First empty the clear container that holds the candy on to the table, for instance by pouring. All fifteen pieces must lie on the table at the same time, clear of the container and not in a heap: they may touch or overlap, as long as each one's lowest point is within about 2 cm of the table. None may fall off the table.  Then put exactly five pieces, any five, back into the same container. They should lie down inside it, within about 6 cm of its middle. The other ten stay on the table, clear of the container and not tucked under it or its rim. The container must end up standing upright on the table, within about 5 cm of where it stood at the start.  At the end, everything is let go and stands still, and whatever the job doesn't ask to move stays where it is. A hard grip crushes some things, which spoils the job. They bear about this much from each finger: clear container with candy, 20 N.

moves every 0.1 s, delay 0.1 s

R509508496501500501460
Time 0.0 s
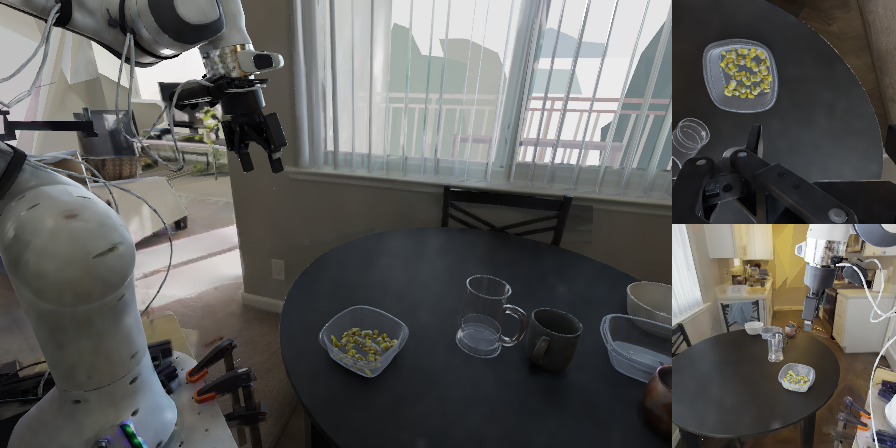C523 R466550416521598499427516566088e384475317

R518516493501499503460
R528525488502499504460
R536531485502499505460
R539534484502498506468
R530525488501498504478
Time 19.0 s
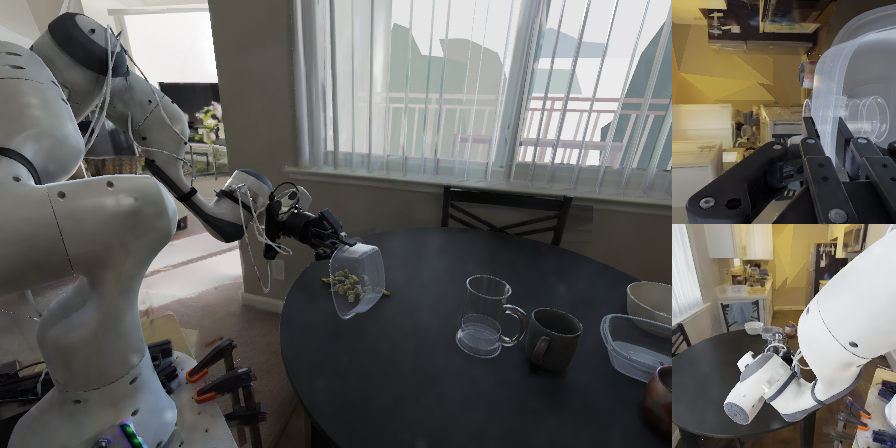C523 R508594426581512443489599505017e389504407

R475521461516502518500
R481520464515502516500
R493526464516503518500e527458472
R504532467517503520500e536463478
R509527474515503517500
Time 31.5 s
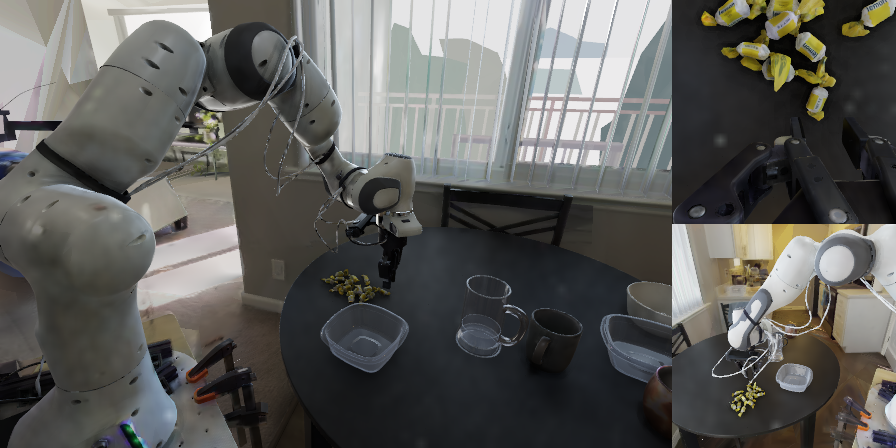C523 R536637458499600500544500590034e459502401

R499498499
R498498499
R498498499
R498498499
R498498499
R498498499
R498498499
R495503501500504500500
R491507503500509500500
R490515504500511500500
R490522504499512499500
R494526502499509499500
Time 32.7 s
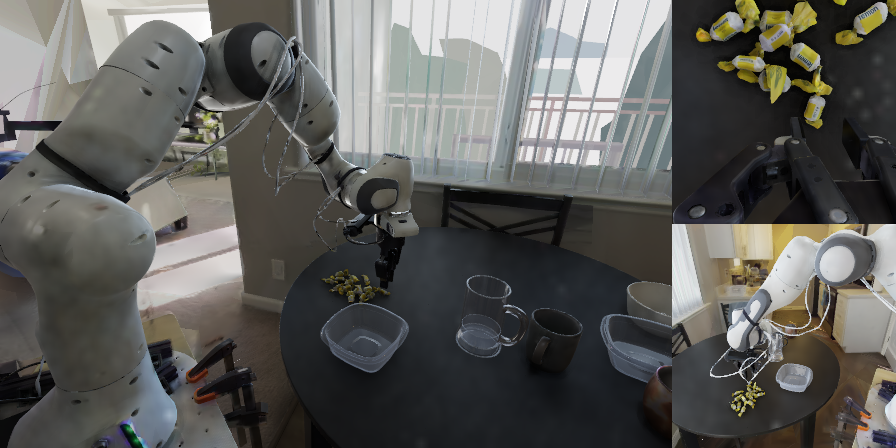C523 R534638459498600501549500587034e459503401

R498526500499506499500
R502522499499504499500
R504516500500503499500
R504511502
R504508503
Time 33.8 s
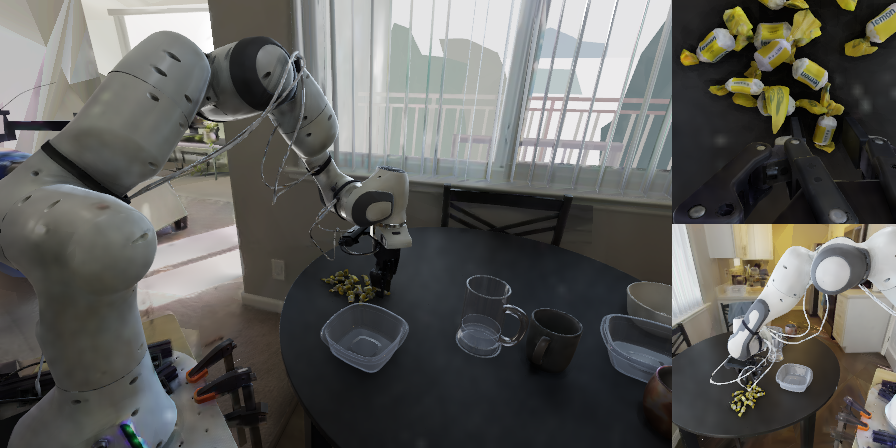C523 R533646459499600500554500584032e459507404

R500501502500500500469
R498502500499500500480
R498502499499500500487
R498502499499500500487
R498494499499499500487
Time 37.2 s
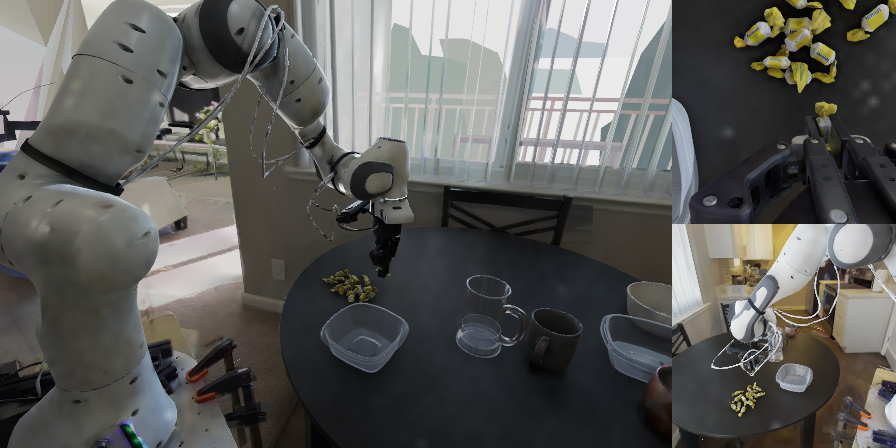C523 R531627454499600500554501584013e454493397

hold
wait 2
R496496488500497500490
R492492476500493500490
R487491462500489500490
R481489452500487500490
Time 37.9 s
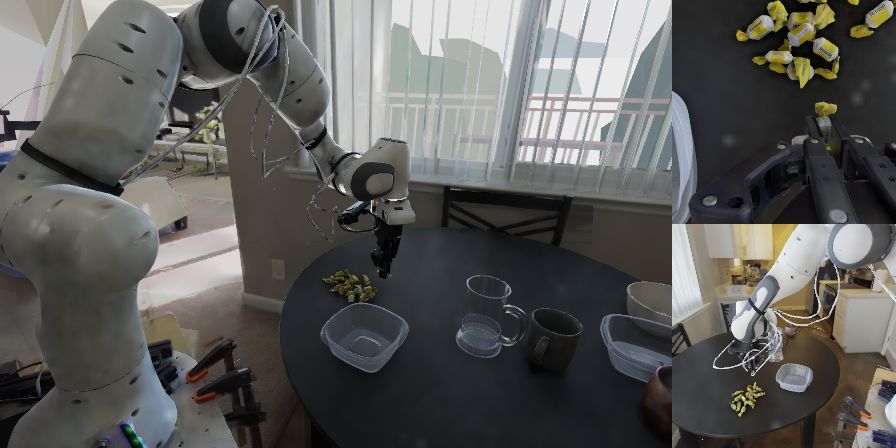C523 R532628452500600499551501586013e454493396

R477487446501486500490
R478486457501489500490
R476487457501489501490
R474488456501488501490
R473490452501486500490
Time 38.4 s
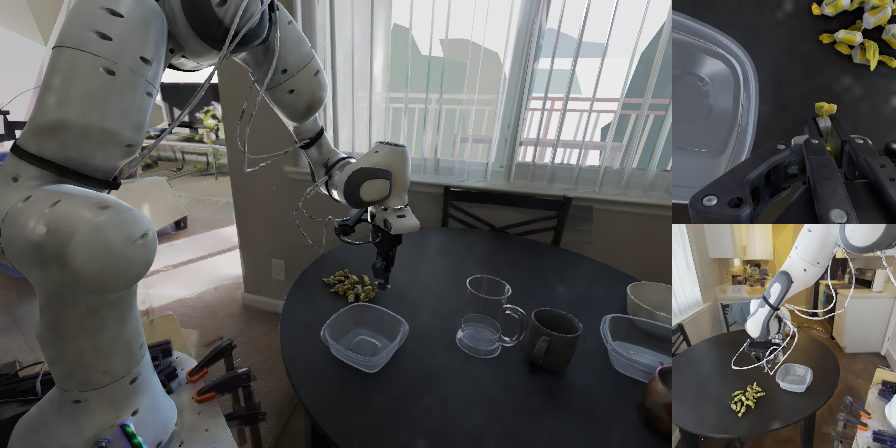C523 R528627437500600499538501592013e452486390

R477491460501489500490
R476491459501489500490
R476490458502488500490
R475491453502486500490
R478491461502489500490
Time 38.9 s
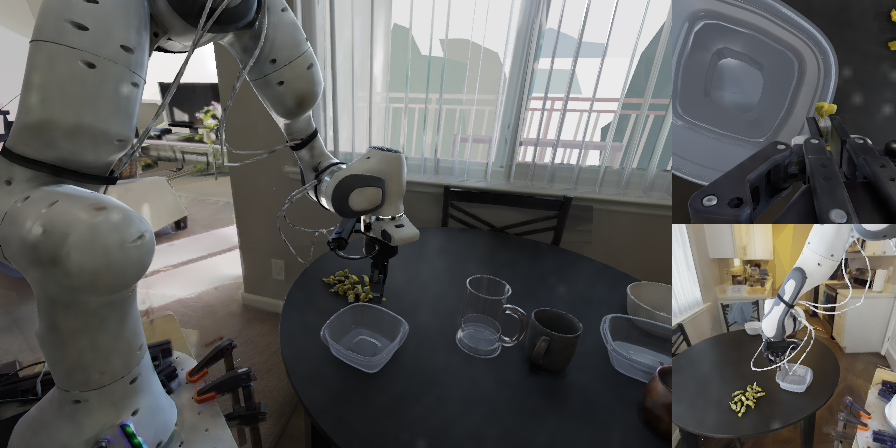C523 R524627423500600499525502597013e451480383

R477491460502488500490
R477492460502487500490
R475494455501486500490
R478494464501489500490
R481507473502489500490
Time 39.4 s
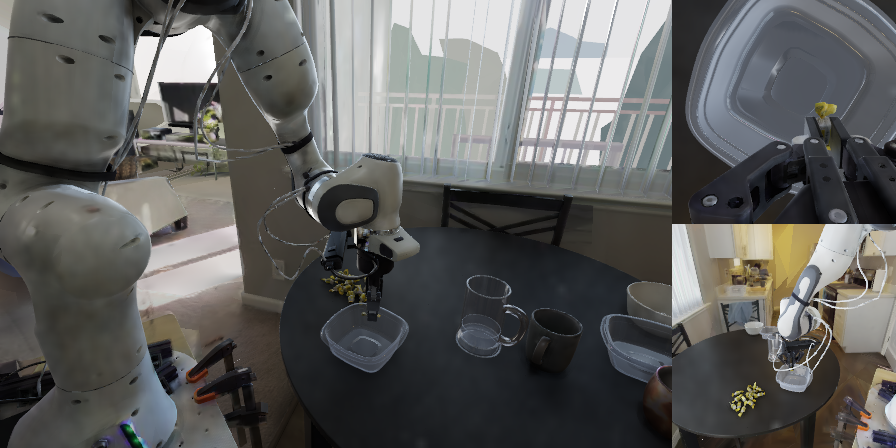C523 R519627408499600498511502599013e450476376

R485520482502488500490
R487526488502489500490
R490534493502493500490
R493538497501496500490
R495534500
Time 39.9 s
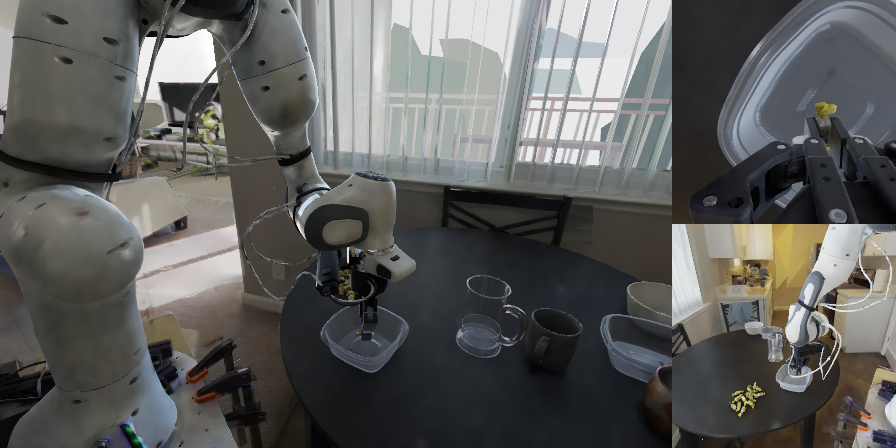C523 R515635401499600499498501600013e453477375

R497529501
R500517503
R501508504
R501502504502501500521
R500500504502501500521
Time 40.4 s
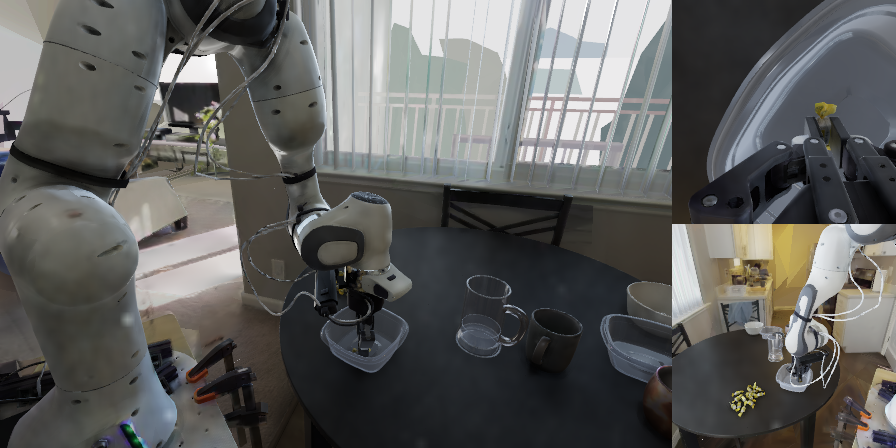C523 R514643400499600498497502600013e459483379

R499499504502501500521
R499500503502500500511
R499486501
R499473500
R499455503500495500500
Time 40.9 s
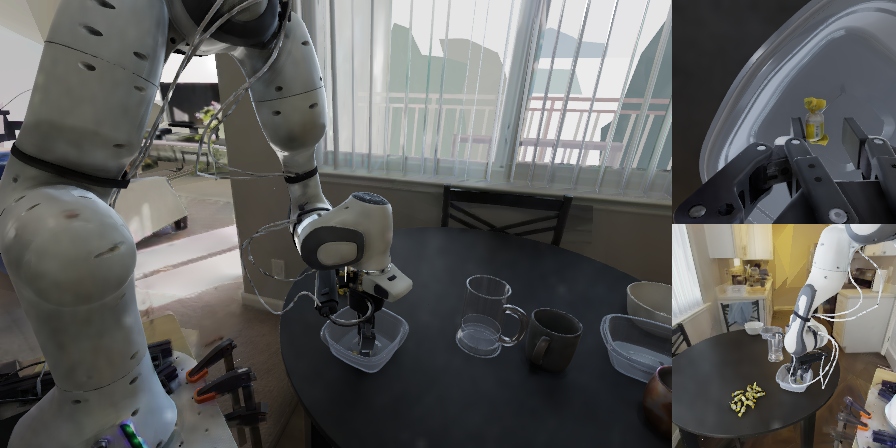C523 R515643402500600500497500600034e458482379

R497441504500490500500
R494442514499483501500
R490449524499479502500
R489466533499475502500
R493481538498473502500
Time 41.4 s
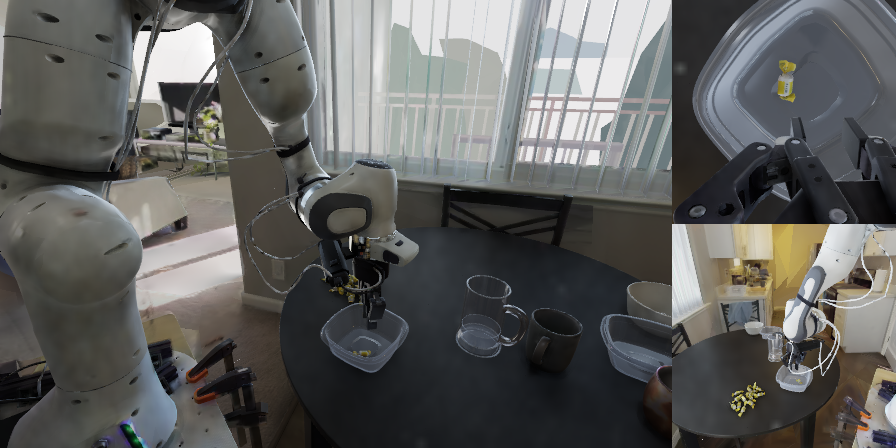C523 R517627409501600502481498598034e451475373

R495492527497481501500
R498498529497480501500
R500501532496478501500
R501503525496482502500
R503504530496481501500
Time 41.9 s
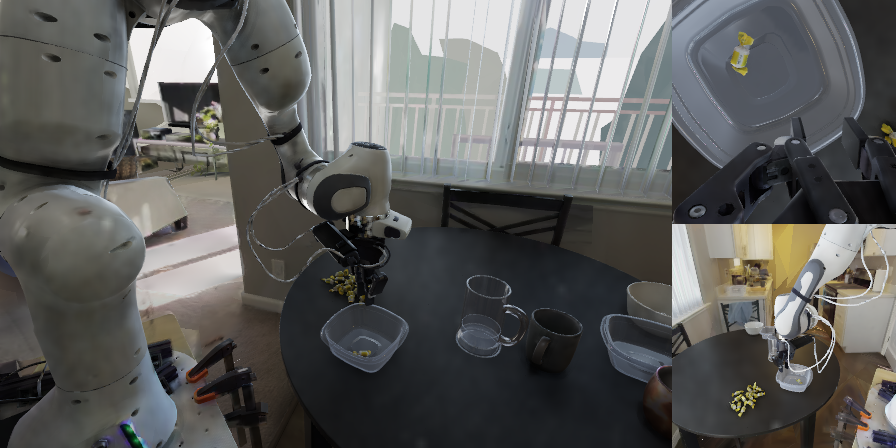C523 R516623422501600503456498590034e449475374

R504504534496479501500
R503504526496483501500
R503504531496481501500
R504505534496478501500
R503505526496482501500
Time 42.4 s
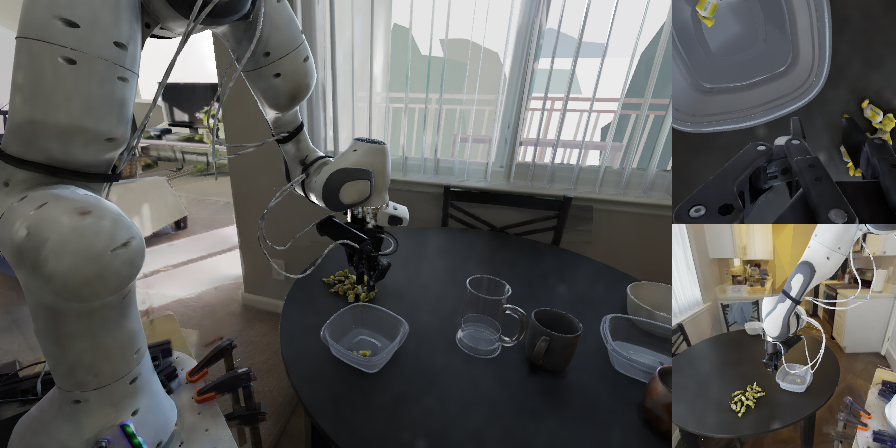C523 R517623434500600503437498577034e451478379

R504507530496481501500
R505510533496479500500
R504509524496483500500
R504512529496481500500
R505514531495478500500
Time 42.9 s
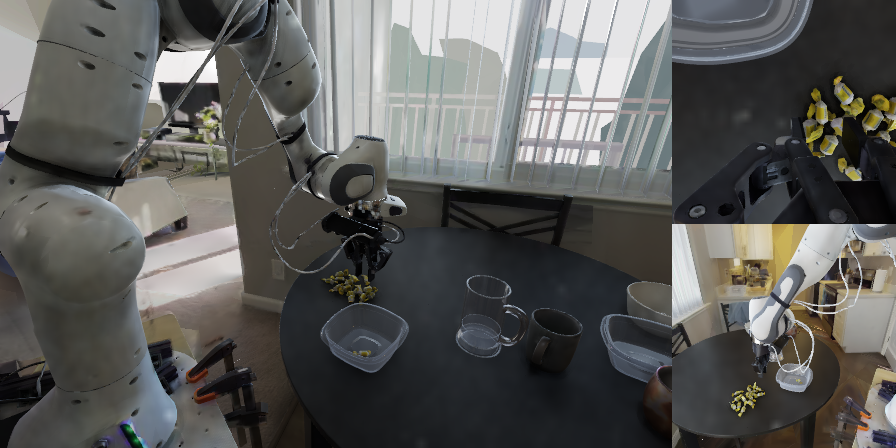C523 R518624447500600504420498560034e454482384

R505511524495483500500
R506513529496481500500e516522515
R507515532496478500500e517525516
R506513524496483500500
R507515527496481500500
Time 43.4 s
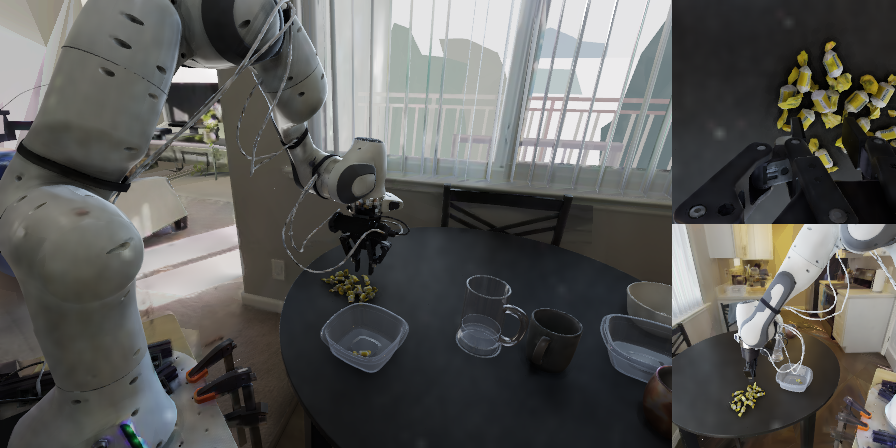C523 R519628459500600504408499540034e457488389

R507517531496479500500
R506514524496483500500
R506514526496483500500
R506514524495483500500
R506513524495483500500
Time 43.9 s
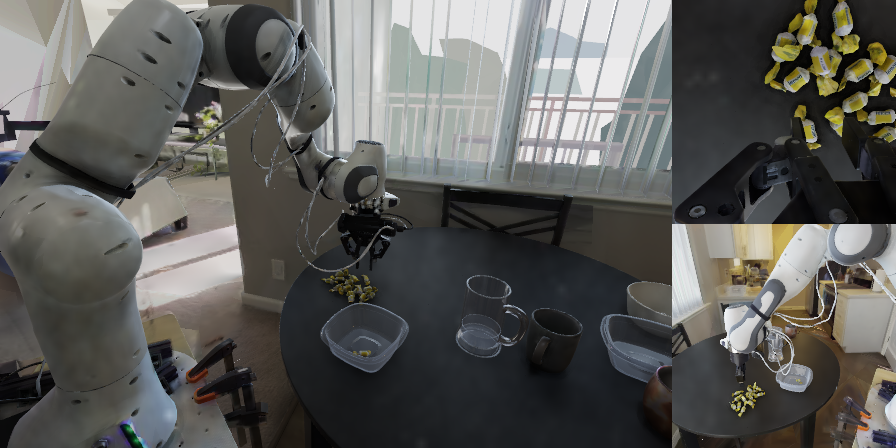C523 R520631470500600504402499519034e461495393

R506511517496487500500
R506511514496489499500
R505511510496490499500
R504510509496490499500
R503509508496491499500
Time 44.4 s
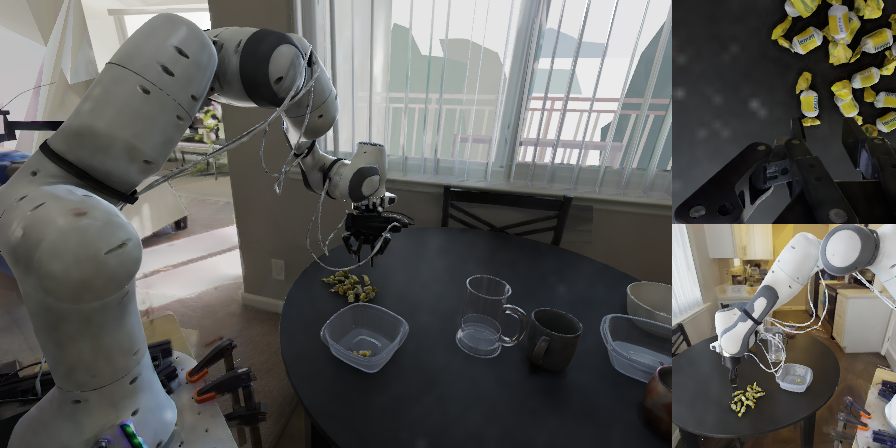C523 R521634478499600504400499504034e464501397

R503508507496492499500
R503508505495493499500
R503507505495493499500
R502507505495493499500
R502507503496494499500
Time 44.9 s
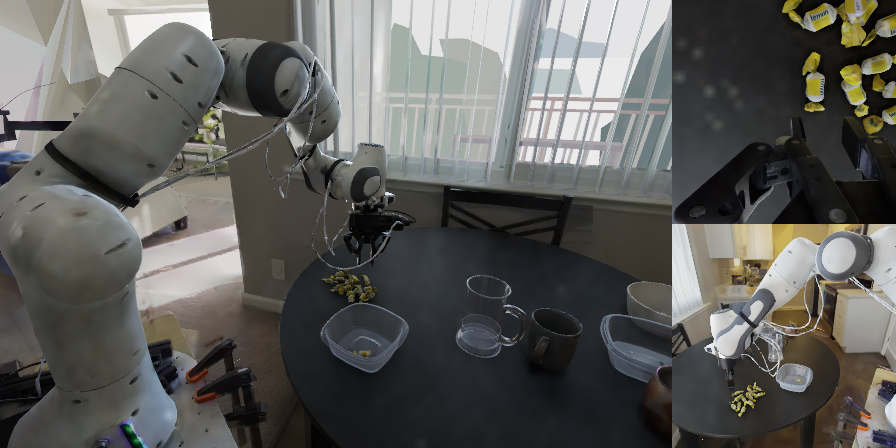C523 R522635482499600504400499496034e465505398

R501506500496496499500
R501506497496497499500
R501505495495498499500
R500504494495499499500
R500504494495499499500
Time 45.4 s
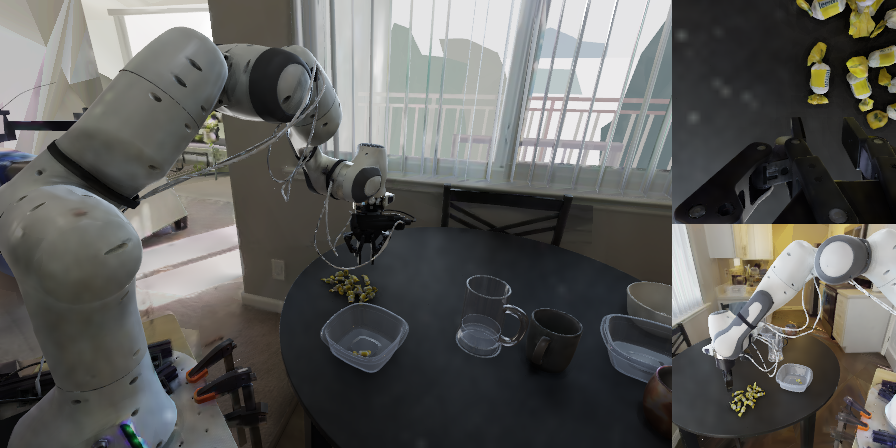C523 R522636484499600503400499492034e465506399

R500504496496499499500
R500503498
hold
hold
hold
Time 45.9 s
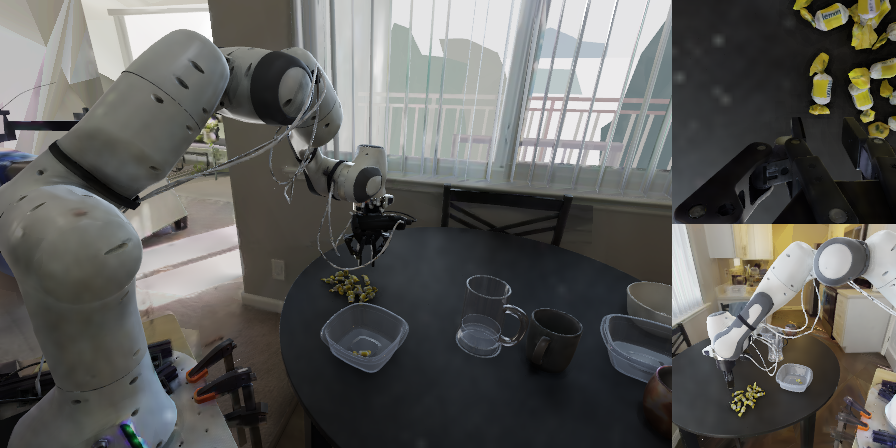C523 R522637482500600500400500491034e465507400

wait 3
R501499498
R501499498
R502511497
R502522496
R502527497
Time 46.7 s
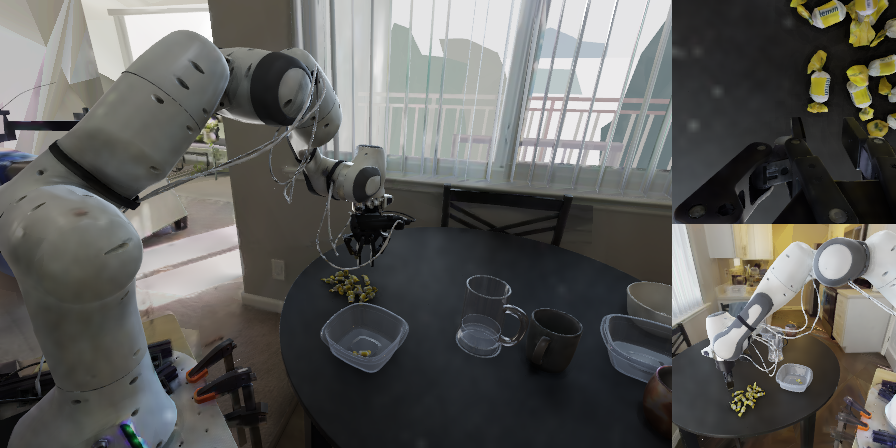C523 R522637482500600499400500491034e465508400

R503529499
R504522503
R505515504
R505508501503500499500
R505504498503500499500
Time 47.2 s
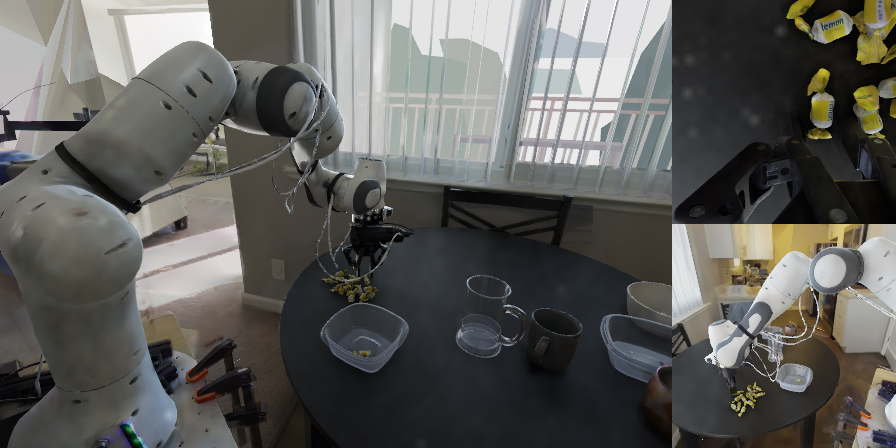C523 R521645480498600497400498492034e467512401

R505502494
R504502490
R503502489
R501501488
R500501489
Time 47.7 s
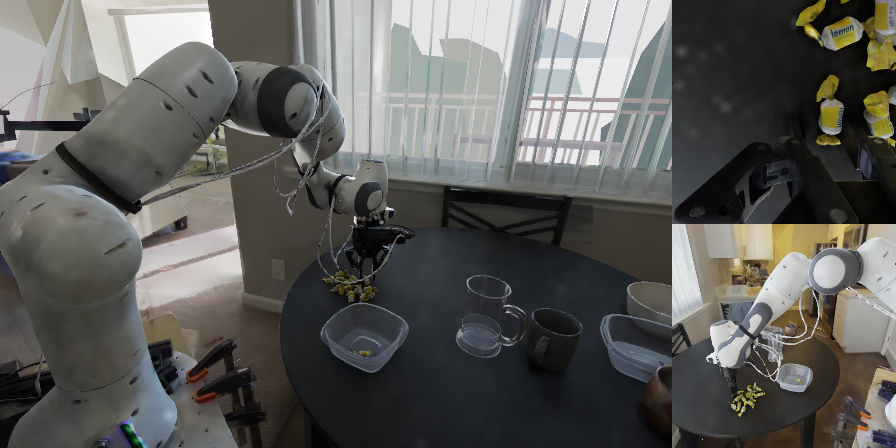C523 R523646479499600498400499493034e467512401

R499501490
R498501491502499500466
R498501491502498500466
R497501491502498500470
R495502492501498500480
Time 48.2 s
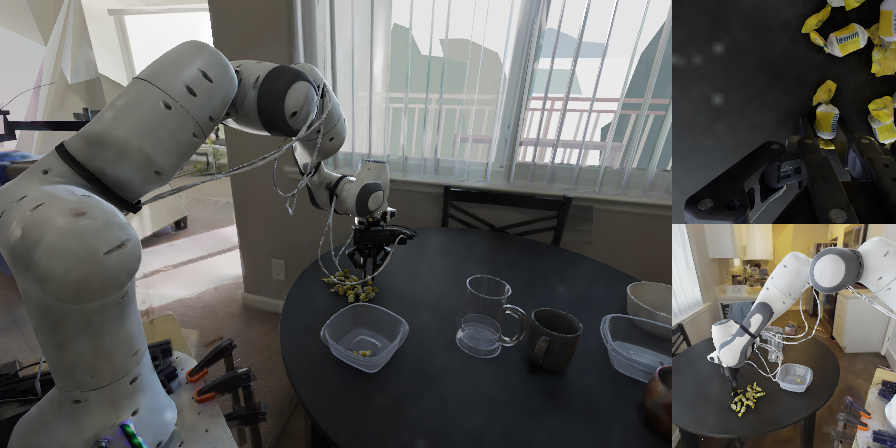C523 R524646479500600499400500493017e467512401

R495502493501499500486
R495502493500499501486
R496495495500500501486
R498487497
R498471497
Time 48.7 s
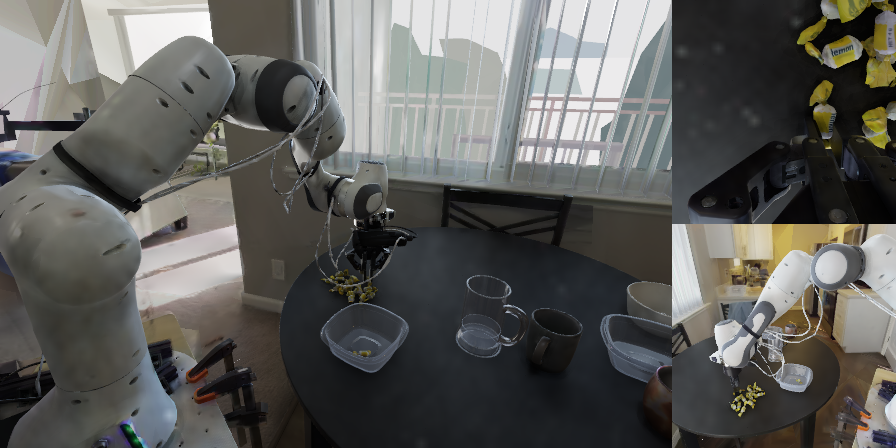C523 R523646477500600499400500492014e467509399

R499455498
R498444491
R496439483
R494453484
R493468489
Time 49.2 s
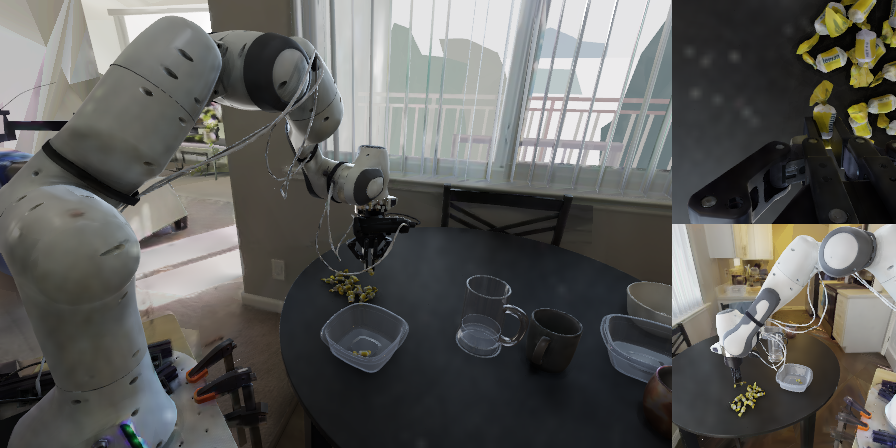C523 R524634473502600500400502492014e465502396

R493483496
R493492501
R495494505
R497494506
R499493507
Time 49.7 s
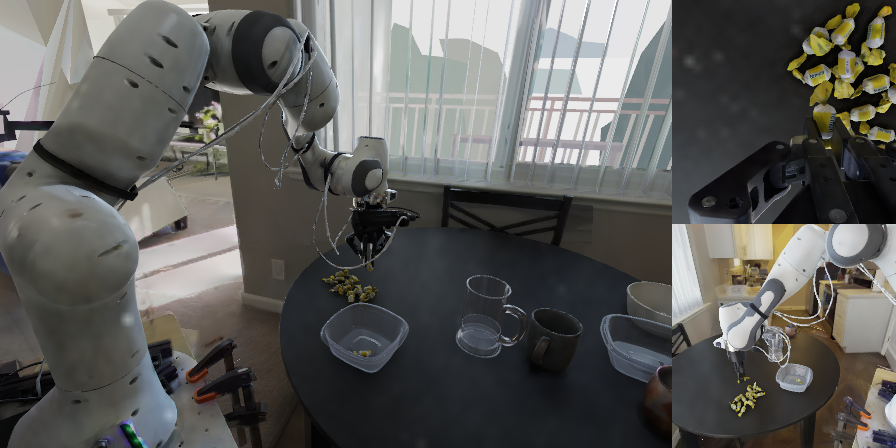C523 R522629470501600499400501492014e463496393

R501493505
R502495504
R502498503
R502500502
R501502501
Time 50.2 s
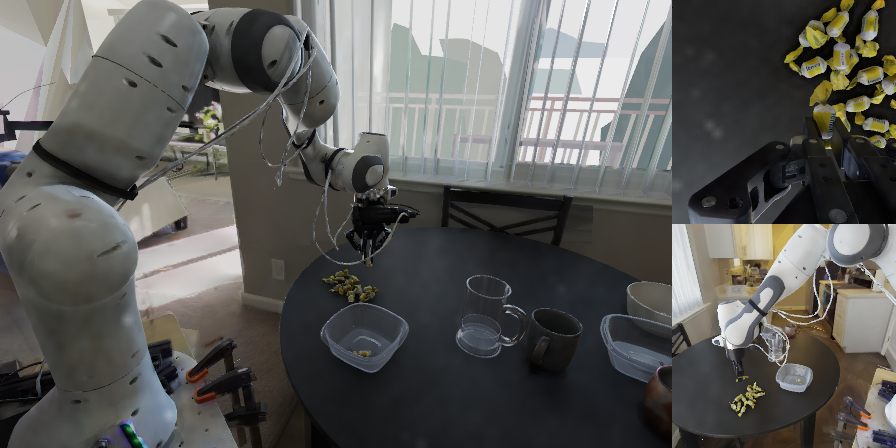C523 R522627471499600500400499492014e463496392

R501502501
R500503501
R500503501
R500503501
R501503501
R501503501
R501502501
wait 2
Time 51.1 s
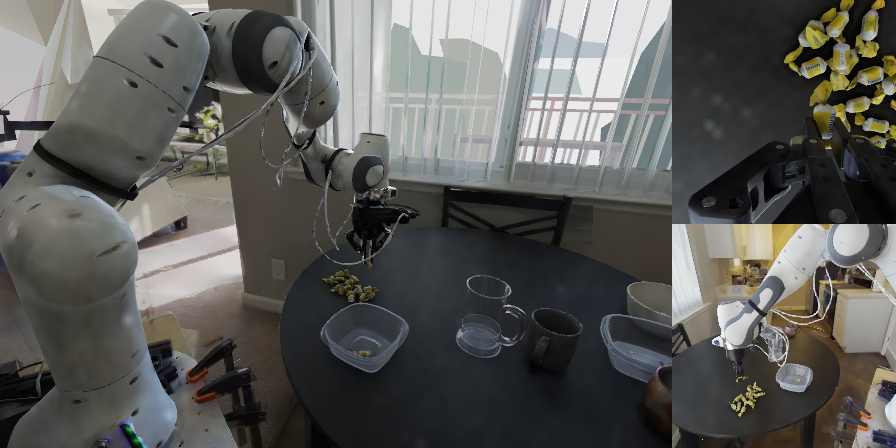C523 R522627471499600500400499492014e463496392

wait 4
R498496486
R496491473
R494490458
R491488448
R489487442501501499490
